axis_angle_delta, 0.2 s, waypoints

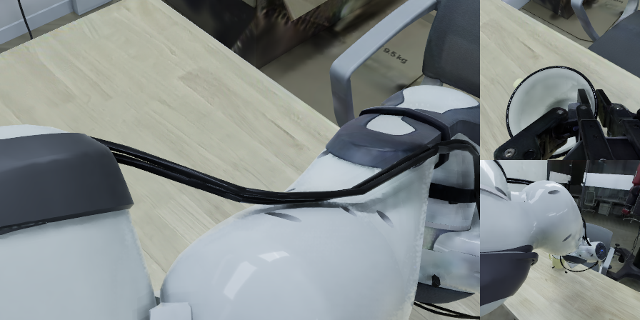R 797 -38 94, 44 68 -58, 68 -68 -27, 11. Camera 233 -347 770, 48 51 -72, 73 -69 0

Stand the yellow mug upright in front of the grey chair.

position: 0.1 0.0 -1.1; rotation: -0.31 0.21 -0.93 2.7; gripper: 0.0
